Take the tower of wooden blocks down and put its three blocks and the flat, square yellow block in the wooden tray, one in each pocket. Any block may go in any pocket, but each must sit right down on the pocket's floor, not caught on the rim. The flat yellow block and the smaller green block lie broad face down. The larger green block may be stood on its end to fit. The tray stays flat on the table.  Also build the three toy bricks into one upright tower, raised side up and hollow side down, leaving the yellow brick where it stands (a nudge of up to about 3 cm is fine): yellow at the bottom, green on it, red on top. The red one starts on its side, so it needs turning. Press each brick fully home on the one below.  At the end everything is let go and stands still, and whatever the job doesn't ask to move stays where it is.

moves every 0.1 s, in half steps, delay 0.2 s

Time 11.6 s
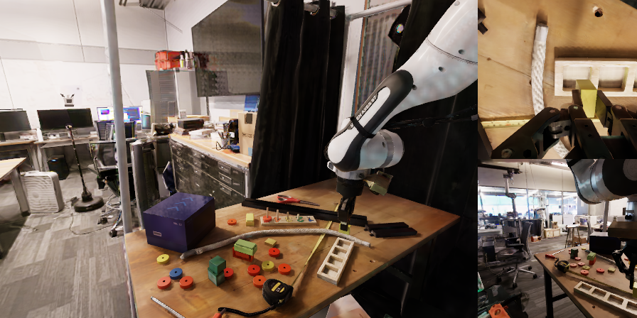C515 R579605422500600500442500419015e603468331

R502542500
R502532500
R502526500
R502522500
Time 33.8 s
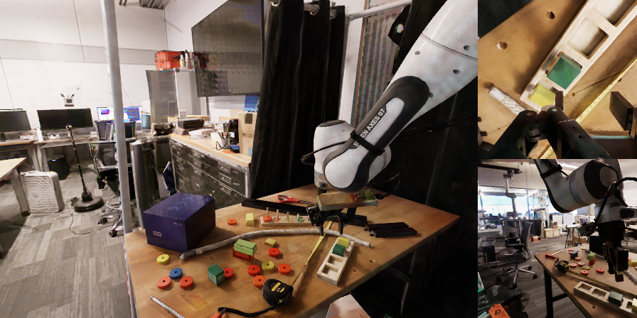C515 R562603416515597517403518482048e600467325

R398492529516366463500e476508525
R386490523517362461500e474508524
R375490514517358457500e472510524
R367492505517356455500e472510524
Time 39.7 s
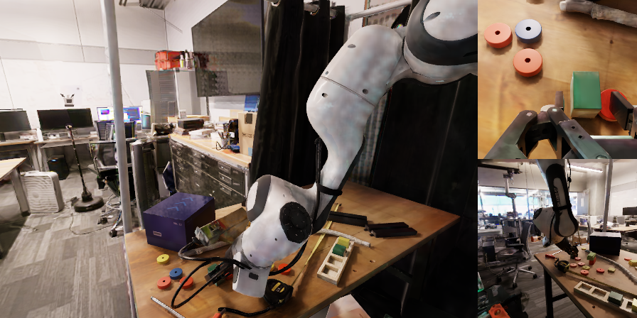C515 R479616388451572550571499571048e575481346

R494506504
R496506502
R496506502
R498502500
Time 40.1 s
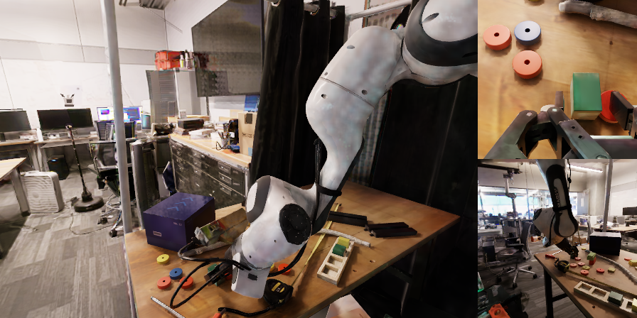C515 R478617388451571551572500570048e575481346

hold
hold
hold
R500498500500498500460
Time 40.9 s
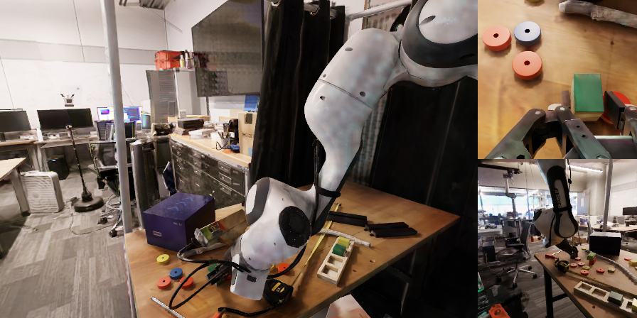C515 R478617388451570551572500570028e574482347

R502498498498500500473
R504474498496502498473
R508450499494506496490
R530434502487518489490
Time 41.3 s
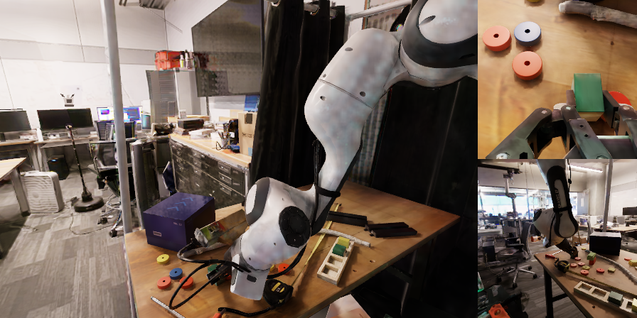C515 R478617388451571551572500570027e575481346

R552426505483526481490
R576432505477532478490
R594444502475534476490
R606456499471536476490
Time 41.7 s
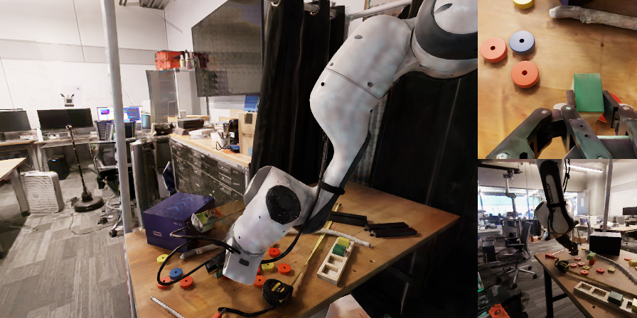C515 R480609389461578549580503559027e578478341

R613466495470536476490
R617472496467536478490
R622476498467536480490
R624480498467536480490
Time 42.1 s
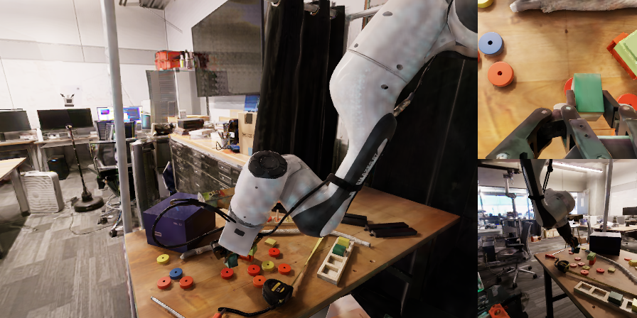C515 R492603390480590539592504538027e585472333

R623480496467534482490
R621482494465534484490
R617482492465534488490
R613482491463534490490
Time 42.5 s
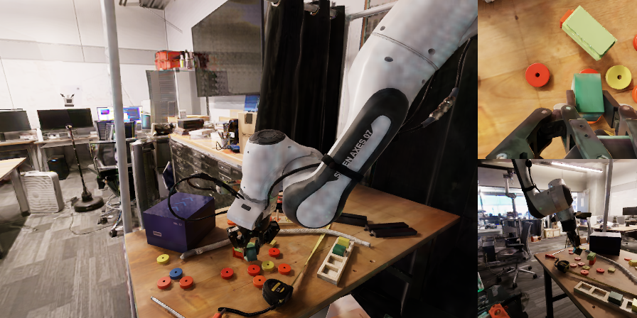C515 R507601391493597525598503518027e590469326

R611482491462534492490
R609482493460536495490
R605482493460536499490
R601482493460536501490
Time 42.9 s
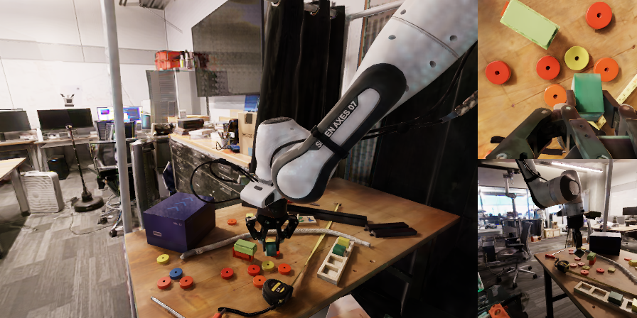C515 R519599391499600510600501499027e593467322

R597480492460534505490
R593480490459534507490
R589478490459534511490
R585480492459534515490
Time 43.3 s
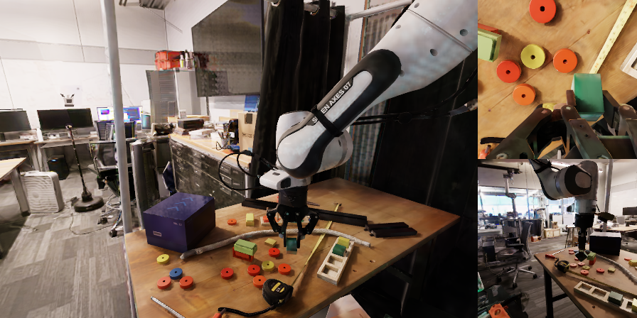C515 R533597392498600491597500478027e597467321

R583480491459534517490
R577486491463534520490
R567488490467530520490
R553492489473524518490
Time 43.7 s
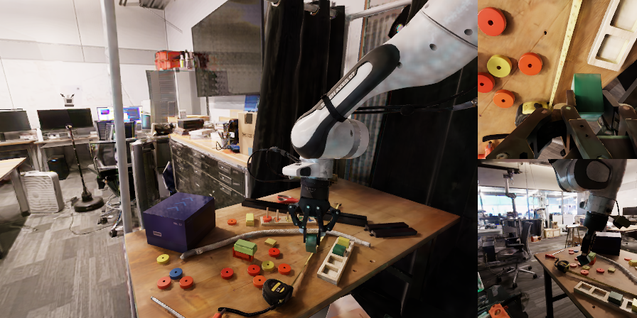C515 R547596392490596475591499458027e600466321

R535502488477516517490
R521510487481512515490
R511516485485508515490
R509518487487506513490
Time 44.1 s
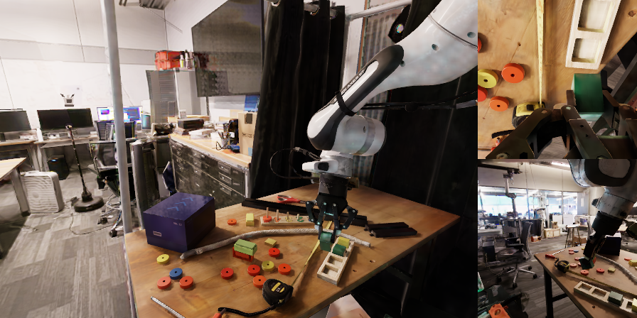C515 R554596393481592467584498446027e602467323

R509518487487504513490
R511516487489504513490
R511516487489504513490
R509512487491502513490
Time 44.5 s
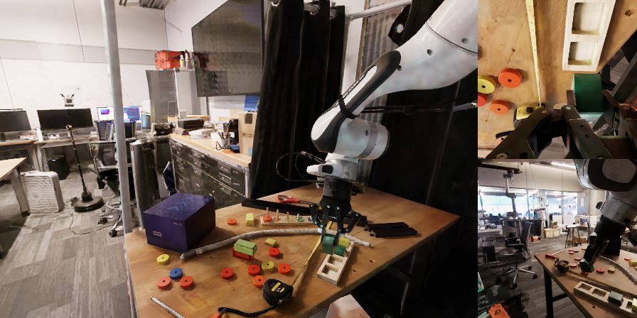C515 R556599393477591464582498443027e602467326

R505508488493500512490
R501504488493498512490
R499500488495498510490
R499498488495498510490
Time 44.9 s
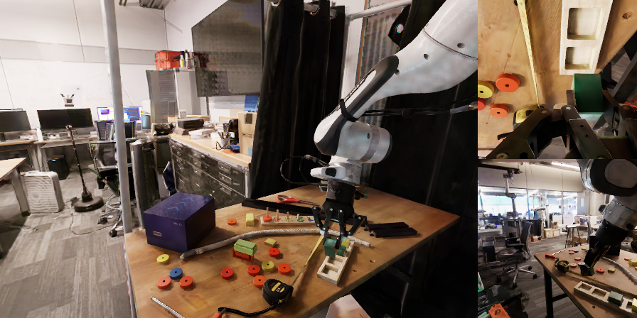C515 R557600393475589463581498441027e602467328

R499498488495498510490
R499498488495498510490
R501498490495498508490
R503500492498498506490
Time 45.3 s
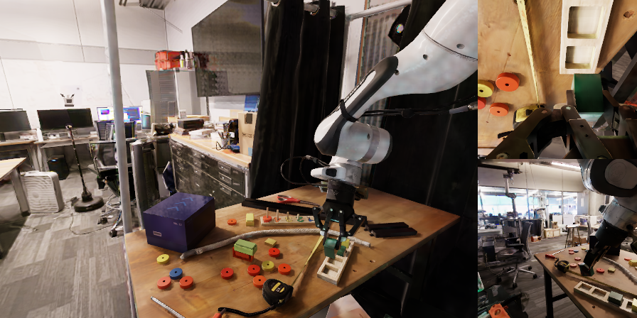C515 R557600392473588462581499441027e602467328

R500500494
hold
hold
hold
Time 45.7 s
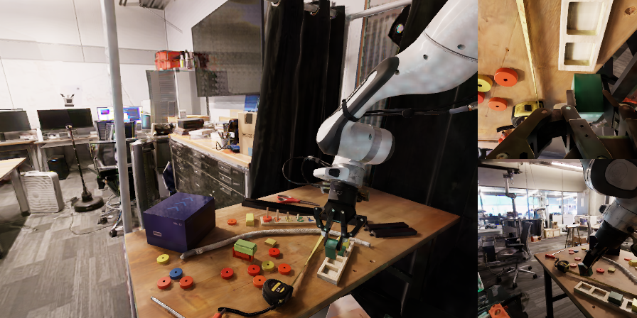C515 R557600391471587461581501442027e602467328

hold
R498516500
R498534500
R498546502
R498554506
R497556508
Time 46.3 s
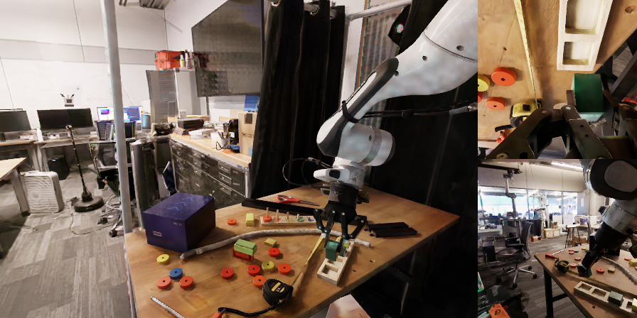C515 R557603390471587460581500442027e602468330

R495552508
R495538508
R493534510
R493530510
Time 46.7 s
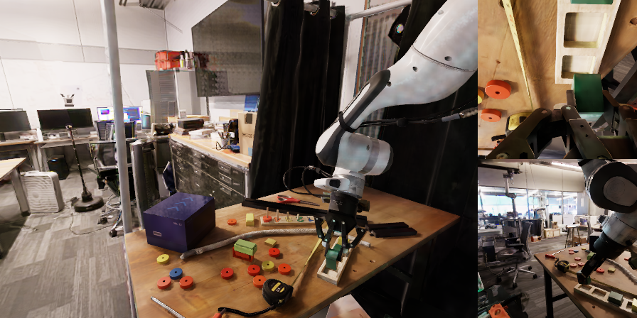C515 R558609390471586459581500442027e601469334

R493524510
R493522508
R493522508
R493518508
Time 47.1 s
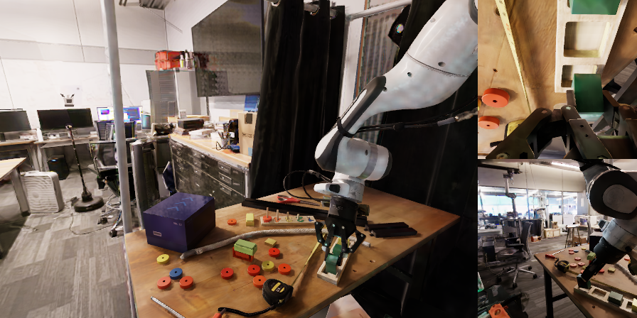C515 R558612390471586459581500442027e600470337

R491516507
R492512505504500500490
R490510505502500500490
R492510505498500502490
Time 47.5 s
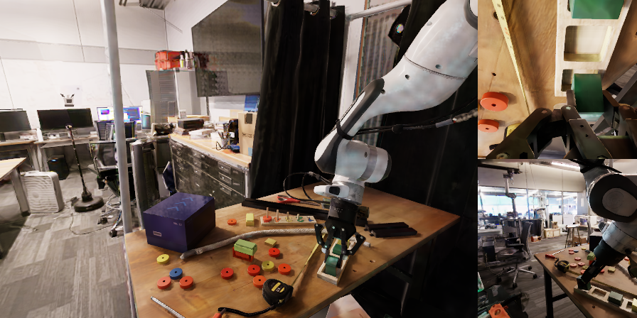C515 R558613390471586459581500442027e600470338

R492510503496500504490
R492508505491500507490
R492506505489500509490
R493506510485500511490
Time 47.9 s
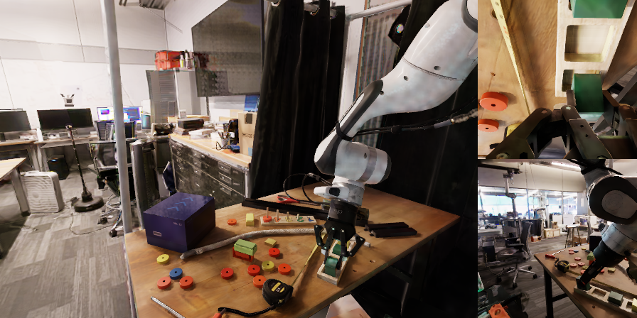C515 R557614389469585458581500442027e600471339

R495506512483500511490
R497506514483500511490
R497508514483500513490
R497508514483500513490
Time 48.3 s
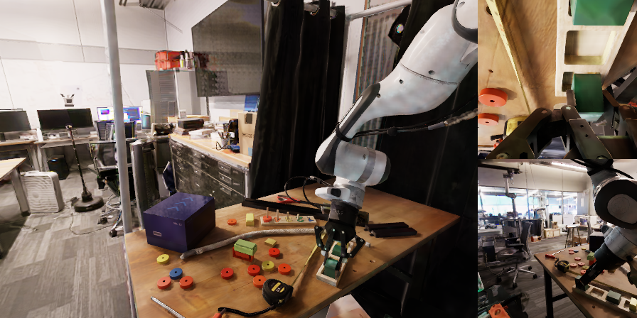C515 R557614389464580451581500441027e600473344

R497508514483498511490
R497508514485498509490
R497508516485498509490e515526549
R497508514489500507490e516520537
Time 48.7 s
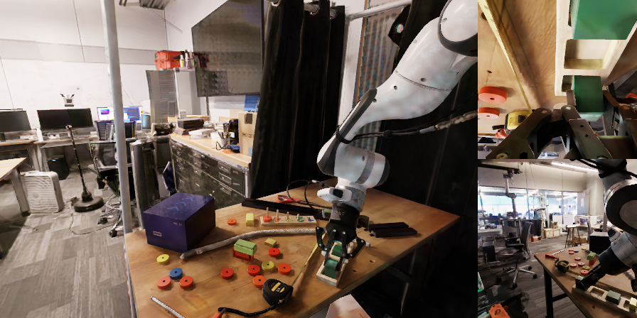C515 R557614389461574446581500442027e601475348

R497506514494500504490
R499504510
R497502508
R496500506
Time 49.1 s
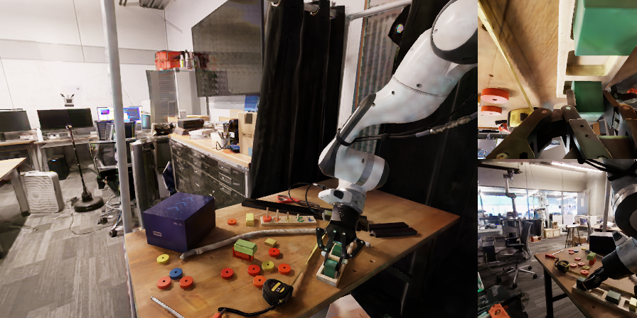C515 R557615390458571444580501440027e602477352

R498500506
R502502504
R506504502
R506502500
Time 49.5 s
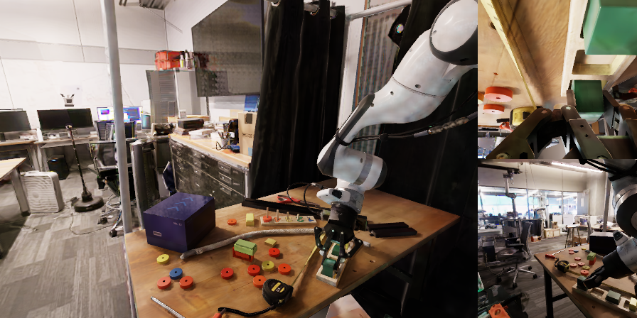C515 R556615390458571443581501442027e602477353

R504502500
hold
hold
hold
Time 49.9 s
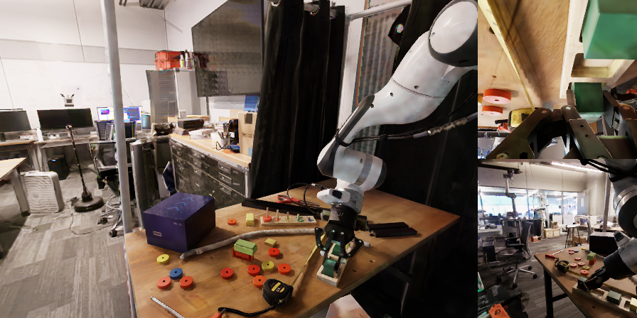C515 R556615390459571443581500442027e602478353

hold
R500498500500500500521
R500498498500500500521
R506476506502500500521
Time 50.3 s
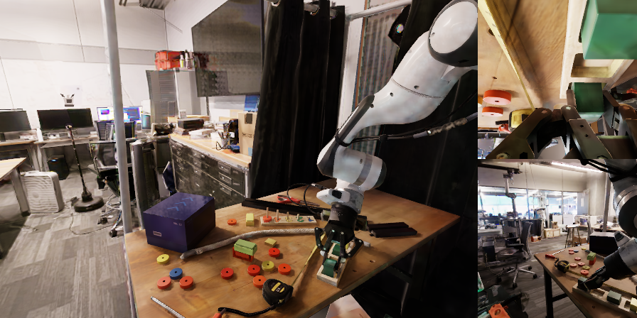C515 R556615391459571443581500442030e602478353

R509452515504500498514
R504426538517500489506
R496406556529500482500
R472414564536500476500
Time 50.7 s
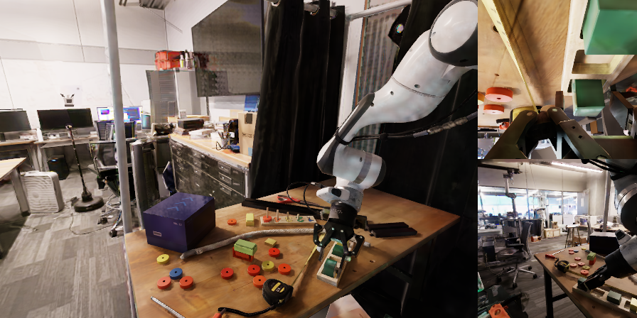C515 R557612393460572443581500442048e602476351

R452430563538500474500
R444458552533500478500
R436486552533500478500
R434504556533500478500
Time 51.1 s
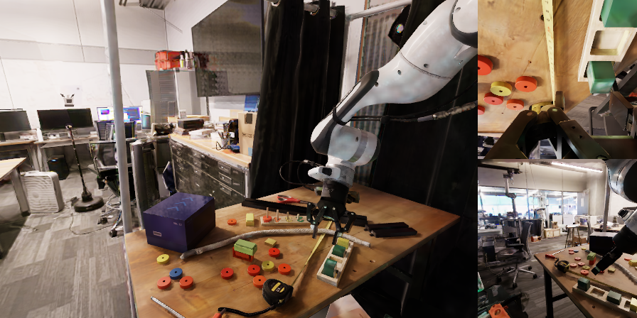C515 R552600403469584456581499442048e601472343

R438510554531500482500
R432514558531500482500
R428520561531502482500
R430524560529502482500
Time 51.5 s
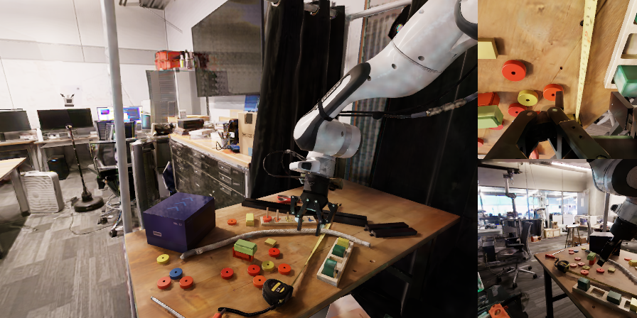C515 R543600410479593469582499443048e597472341

R424528561529502482500
R426528559529500484500
R428526557527500484500
R445522545521500489500
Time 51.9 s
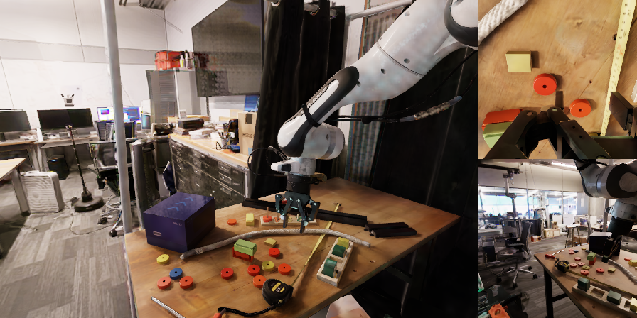C515 R534602418489598483582499442048e593474343

R453524539516500493500
R462526536514502495500
R468526534514502495500
R470526530512500497500e484520527
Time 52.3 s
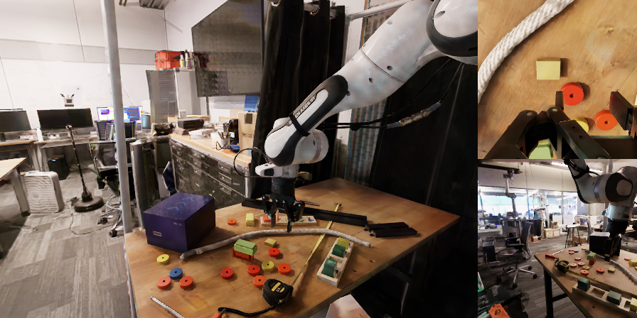C515 R527604423496600491582499442048e589476347

R472522526510500497500e486518523
R472520522510500499500
R473518520508500501500
R473516518508500501500
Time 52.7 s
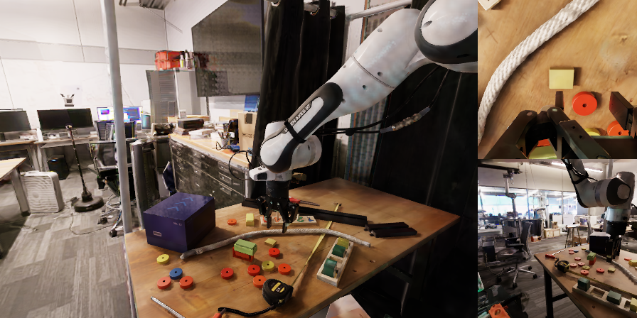C515 R524607426499600496581498442048e587479350

R473516516508500501500
R475514512508500501500
R477512509506498500500
R482510507
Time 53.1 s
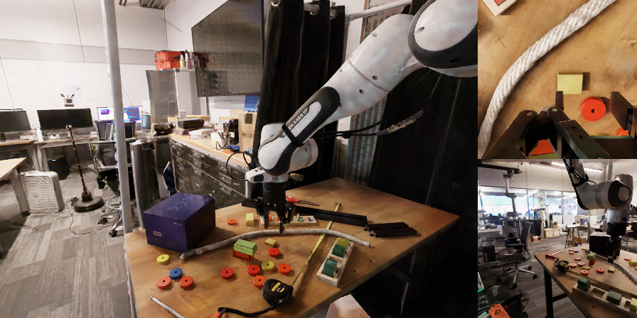C515 R522608428501600498581499442048e586480351

R486508507
R488508505
R488508505
R490508503
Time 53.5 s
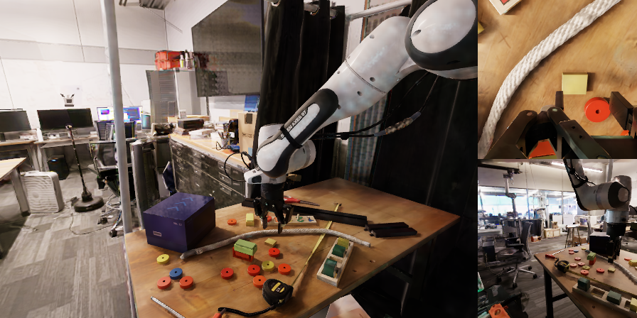C515 R521609428501600499582499442048e585480352

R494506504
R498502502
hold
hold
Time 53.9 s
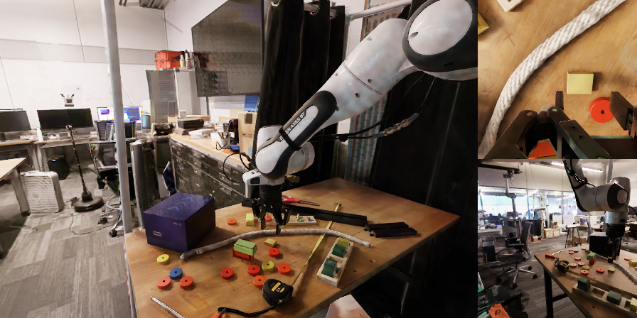C515 R520610429500600500582500443048e585481352

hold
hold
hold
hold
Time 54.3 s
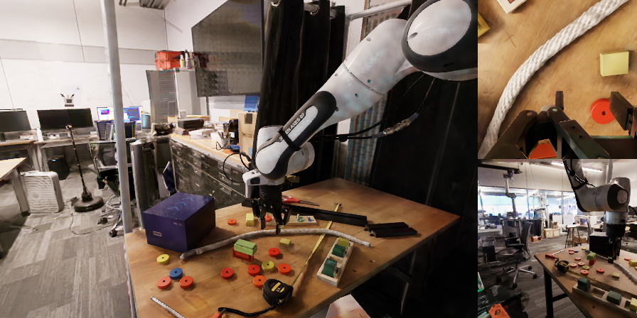C515 R520610429500600500582500442048e585481352

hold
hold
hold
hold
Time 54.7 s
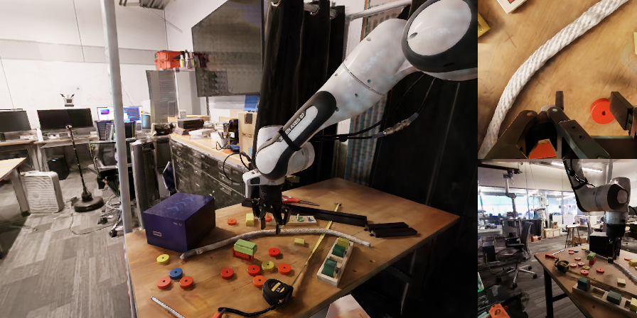C515 R520610429500600500582500442048e585481352

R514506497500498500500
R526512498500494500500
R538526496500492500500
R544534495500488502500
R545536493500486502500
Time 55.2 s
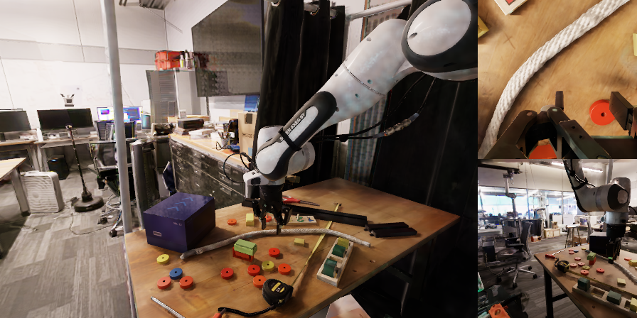C515 R521610429500600500582500443048e585481352

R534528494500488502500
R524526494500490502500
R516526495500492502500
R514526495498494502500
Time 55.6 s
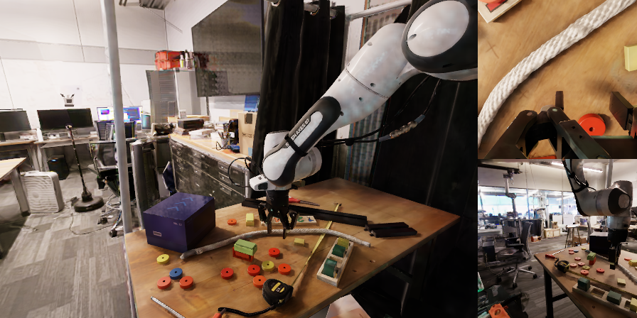C515 R526615429500600501584500446048e586481353

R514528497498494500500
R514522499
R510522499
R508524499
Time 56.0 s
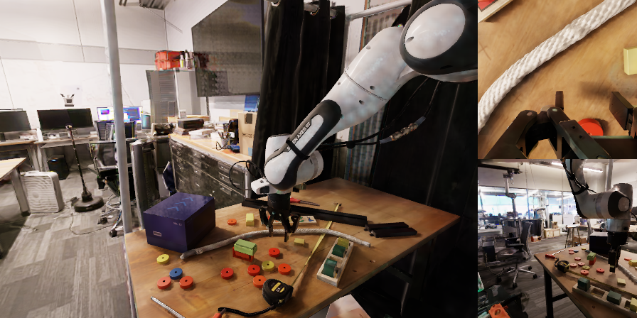C515 R527617428501600500584499446048e586482354

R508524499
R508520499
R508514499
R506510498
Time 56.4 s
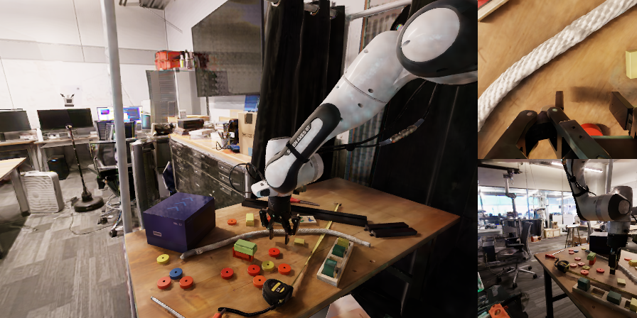C515 R527619428501600500584499446048e585482355

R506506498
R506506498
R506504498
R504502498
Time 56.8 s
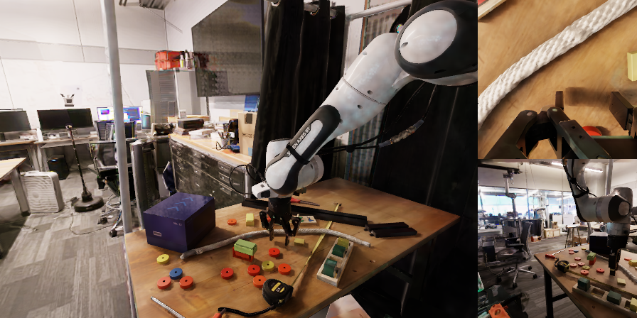C515 R528620428501600500585500447048e585483355

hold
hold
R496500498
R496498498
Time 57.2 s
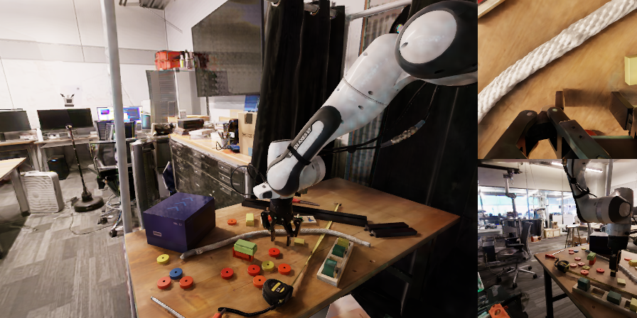C515 R529621428500600500586500448048e586483356

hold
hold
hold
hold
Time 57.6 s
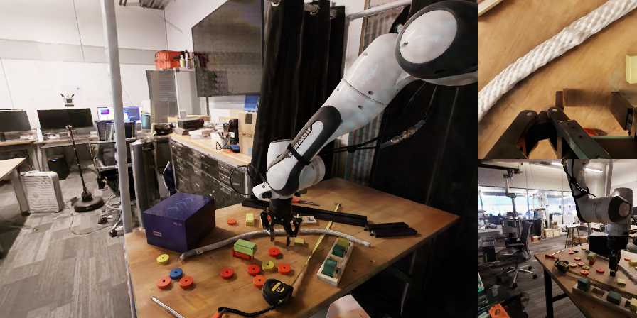C515 R528620428500600500586500448048e586482355

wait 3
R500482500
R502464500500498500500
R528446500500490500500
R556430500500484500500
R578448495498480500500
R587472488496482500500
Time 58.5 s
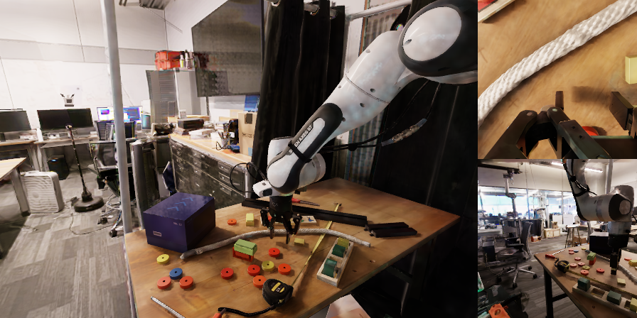C515 R531615430499600502588501453048e588481354

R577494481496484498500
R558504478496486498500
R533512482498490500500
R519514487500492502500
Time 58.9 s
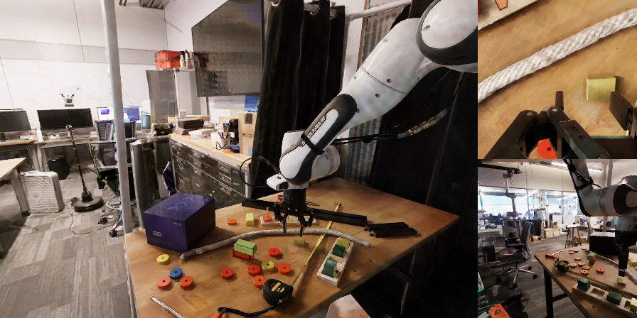C515 R542614430500600500591500459048e592478351

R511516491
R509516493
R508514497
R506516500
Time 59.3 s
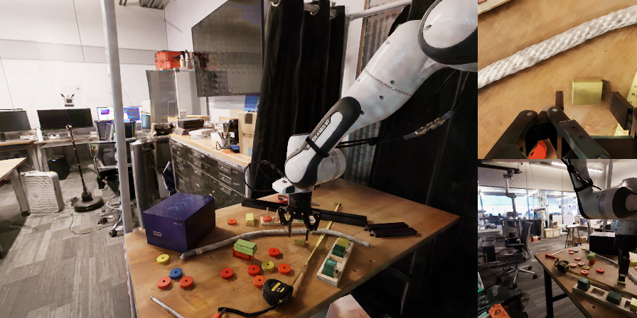C515 R544617429500600500592500462048e593478351

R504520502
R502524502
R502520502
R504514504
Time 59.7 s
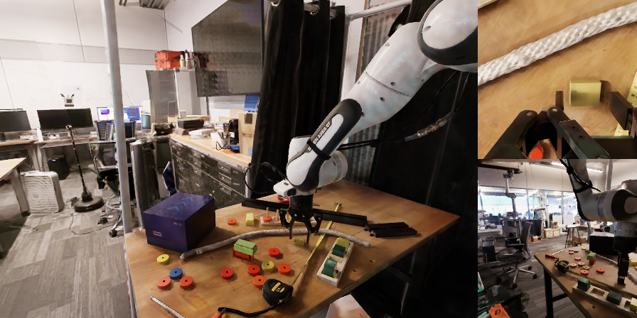C515 R544619428499600500592501462048e593478352

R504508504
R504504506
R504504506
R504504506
